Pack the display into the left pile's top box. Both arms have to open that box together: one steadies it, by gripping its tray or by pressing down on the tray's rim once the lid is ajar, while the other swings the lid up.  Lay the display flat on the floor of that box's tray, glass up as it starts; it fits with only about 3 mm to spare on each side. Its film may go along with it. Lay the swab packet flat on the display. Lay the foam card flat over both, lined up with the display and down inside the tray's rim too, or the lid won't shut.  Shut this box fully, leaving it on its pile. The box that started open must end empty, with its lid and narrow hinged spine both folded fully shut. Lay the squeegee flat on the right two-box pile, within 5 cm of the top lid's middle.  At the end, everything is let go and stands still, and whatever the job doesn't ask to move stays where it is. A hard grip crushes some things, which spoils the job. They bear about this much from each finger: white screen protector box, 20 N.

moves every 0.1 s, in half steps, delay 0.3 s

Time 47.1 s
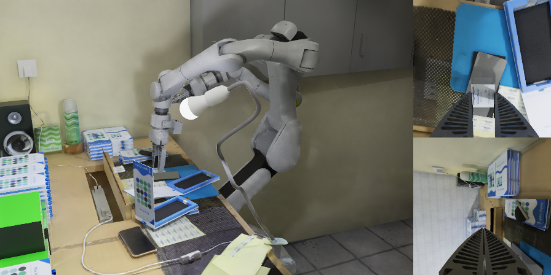C520 R453633750414539467536592515000e603636777 L446690687491600497547501412047e519557671

L503516510501524498500e499524504
L504510508501508498500e498518495
L504514501
L500508500
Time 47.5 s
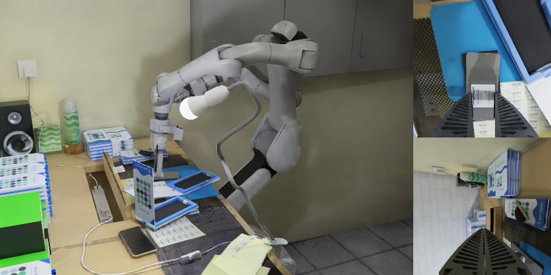C520 R453633750414539467536592515000e603636777 L446694687490599498523500403047e518563674

L497502503
L499500504502500501514
L499500504502500501513
L498498506502500501509
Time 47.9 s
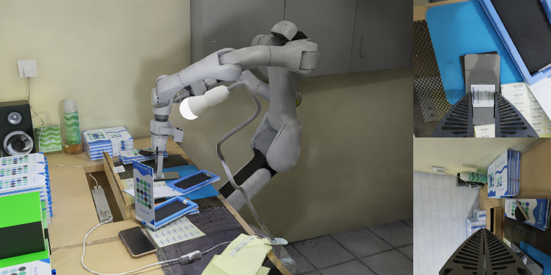C520 R453633750414539467536592515000e603636777 L446696687491600498521500402047e518565674

L497498507
L498498506
hold
L496494500499500502509
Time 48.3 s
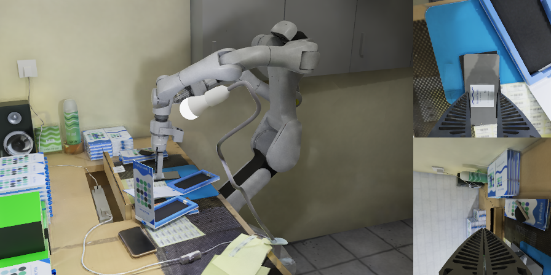C520 R453633750414539467536592515000e603636777 L446696687491600498521500402058e518565674

L492488499499500504509
L489484496499500504514
L485480494499500504510
L491486496499500502506
